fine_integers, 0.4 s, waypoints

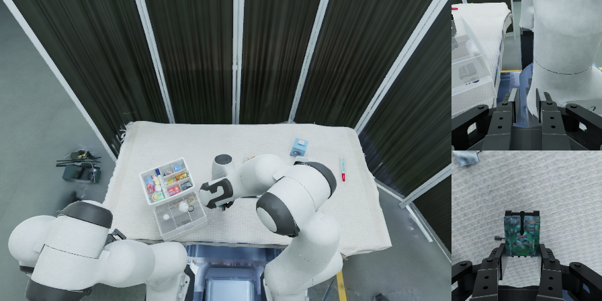R 312 38 74, -19 7 -98, -36 -93 1, 32. L 77 380 189, -7 -89 -46, -100 8 0, 20. Camera -161 -24 1243, 56 3 -83, 3 -100 -2
31248,3820,7434,-30416,5651,3147,3158,7712,37999,18856,14792,-15981,9041,2016

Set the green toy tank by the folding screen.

31503,4407,4359,-30454,5274,3248,44,7709,38067,18864,14849,-15867,9136,2015
